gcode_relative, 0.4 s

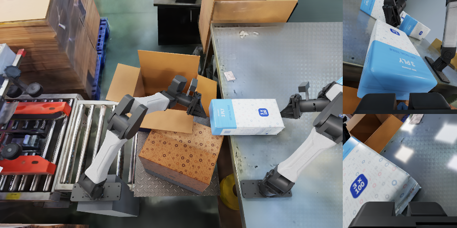R 321 -482 364, 32 72 -62, 60 -66 -45, 0. L 324 -121 362, -33 -92 -20, -84 19 51, 0. Camera -122 46 1212, 48 -1 -88, -2 -100 0

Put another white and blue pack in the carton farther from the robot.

T1 G91 G1 X-5.0 Y24.2 Z6.4 A4.1 B2.1 C0.1 S0.0
T2 G91 G1 X-3.2 Y-15.9 Z7.6 A-1.3 B-2.1 C-0.1 S0.0
